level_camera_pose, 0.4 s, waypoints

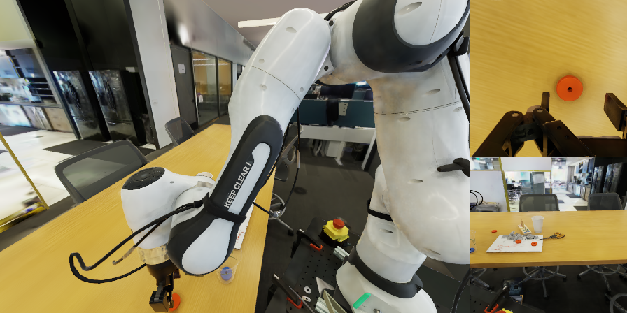R -161 497 237, 0 100 -1, 6 -1 -100, 58. Camera 565, 0 43 90, 100 0 0
R460624309500600499506499400058

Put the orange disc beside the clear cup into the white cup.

R458630309500600500505500400058
